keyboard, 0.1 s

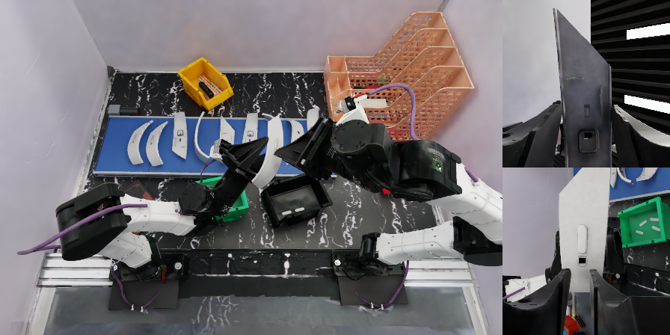R 75 542 334, -58 46 67, 64 77 2, 17. L 44 572 369, 55 -51 66, -68 -73 0, 47. Camera 946, 1 87 49, 100 -1 0

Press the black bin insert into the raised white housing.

R> a1 r1 s2 z40 L> x44
